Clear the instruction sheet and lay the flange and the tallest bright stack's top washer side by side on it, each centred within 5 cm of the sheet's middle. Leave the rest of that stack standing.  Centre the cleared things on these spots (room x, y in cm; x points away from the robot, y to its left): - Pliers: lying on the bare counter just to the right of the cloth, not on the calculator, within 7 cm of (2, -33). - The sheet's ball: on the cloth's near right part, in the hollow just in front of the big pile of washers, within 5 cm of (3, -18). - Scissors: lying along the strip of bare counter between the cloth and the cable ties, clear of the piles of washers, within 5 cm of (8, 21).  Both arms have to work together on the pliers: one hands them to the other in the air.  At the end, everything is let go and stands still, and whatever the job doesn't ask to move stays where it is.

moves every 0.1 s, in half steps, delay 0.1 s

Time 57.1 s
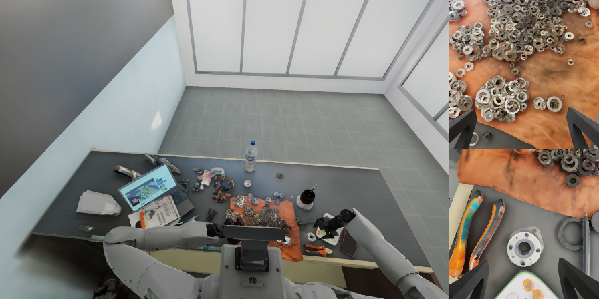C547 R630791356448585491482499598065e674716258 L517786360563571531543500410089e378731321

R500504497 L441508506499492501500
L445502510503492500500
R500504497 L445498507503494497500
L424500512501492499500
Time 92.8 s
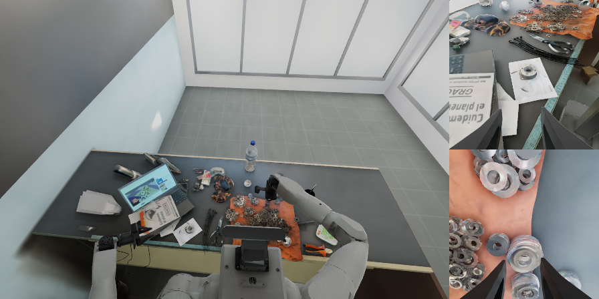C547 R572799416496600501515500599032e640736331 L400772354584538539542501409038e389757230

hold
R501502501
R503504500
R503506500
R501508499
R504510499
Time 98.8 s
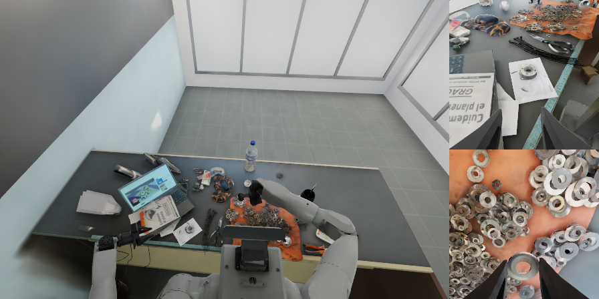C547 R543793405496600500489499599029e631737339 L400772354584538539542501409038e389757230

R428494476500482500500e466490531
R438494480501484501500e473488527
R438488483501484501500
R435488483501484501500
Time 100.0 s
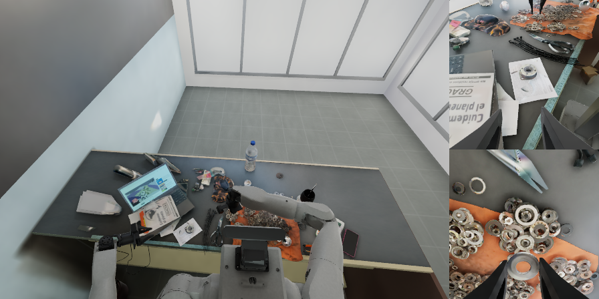C547 R510792391497600498459500591029e612735352 L400772354584538539542501409038e389757230

R425498476501484501500
R441498478500488500500e456490521
R441498478500490500500e456490521
R436496482501492501500
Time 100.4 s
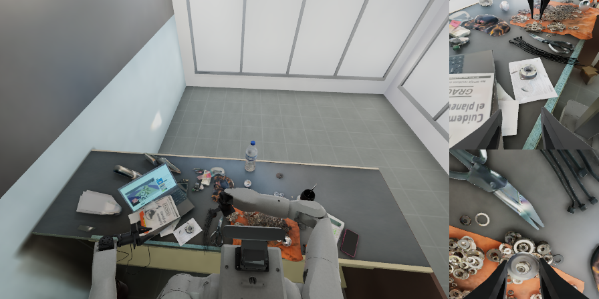C547 R499793386497600497451501587029e602735356 L400772354584538539542501409038e389757230

R425498479501492501500
R441498480501492501500
R441500478501492501500
R438504478500494500500
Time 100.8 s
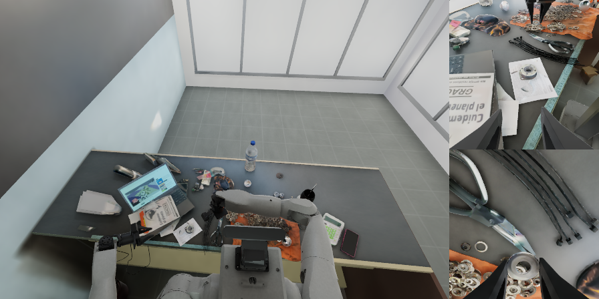C547 R488792383496600498447500585029e594735358 L400772354584538539542501409038e389757230

R428506476500492500500
R439502476501492501500
R439502476501492501500
R436506476500492500500
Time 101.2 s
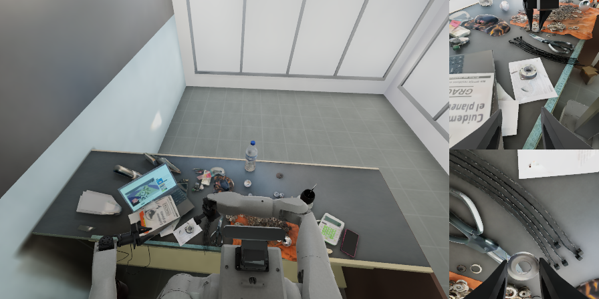C547 R476792379496600498443499582029e583735360 L400772354584538539542501409038e389757230

R428508473500492500500
R439502473499492501500
R441502472499492501500
R436506473500494500500
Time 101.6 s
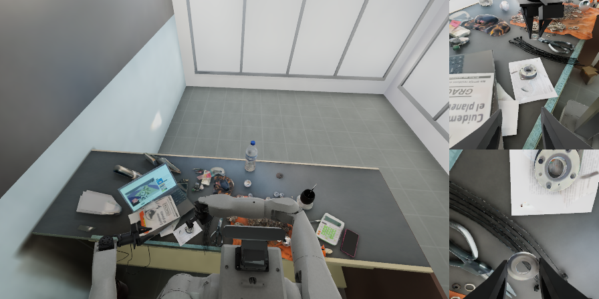C547 R466792375496600499440499580029e574736361 L400772354584538539542501409038e389757230

R428510471500492500500
R441504472499492501500
R439504471499492501500
R435506472500492500500
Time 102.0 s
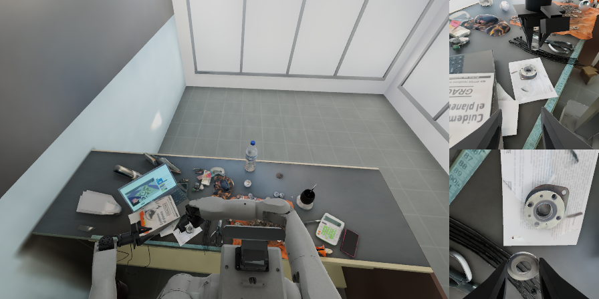C547 R455793371497600498437499578029e564736360 L400772354584538539542501409038e389757230

R428510471500492500500
R440504469499492501500
R442514471499492501500
R446526478500492500500
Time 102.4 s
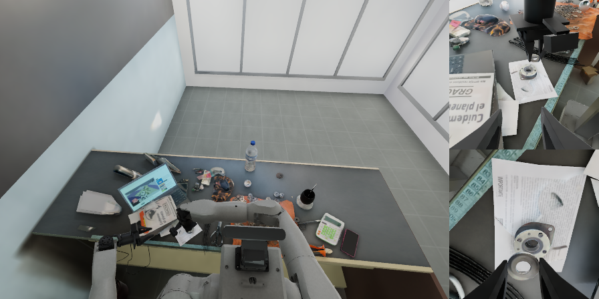C547 R444794366497600498433500575029e553737359 L400772354584538539542501409038e389757230

R449532480
R452524475499494501500e456528473
R467512482e470526479
R483518486
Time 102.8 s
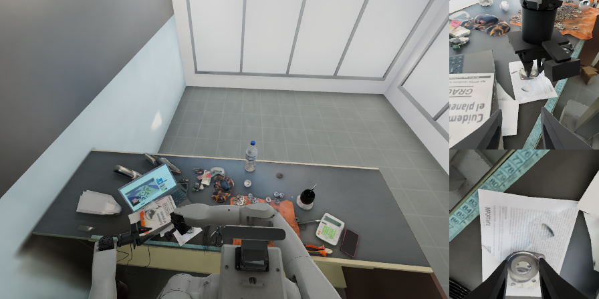C547 R436799364497600498431499572029e546740356 L400772354584538539542501409038e389757230

R493524493
R494526500
R494522497
R493520493
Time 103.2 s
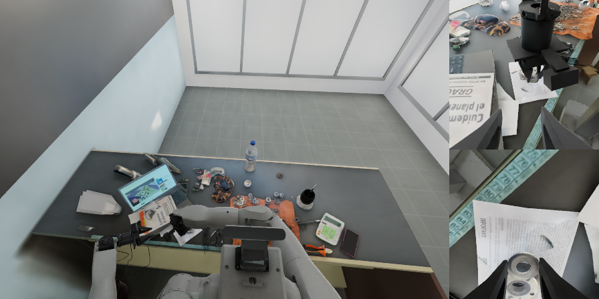C547 R435802363497600498431500572029e544743353 L400772354584538539542501409038e389757230

R490518493e491524483
R490518496e493526482
R493520490
R494512492
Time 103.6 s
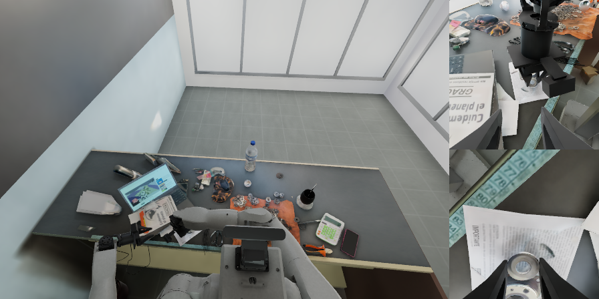C547 R435806363497600498431499572029e543746351 L400772354584538539542501409038e389757230

R494504494
R494500497
R494500497
R497500497
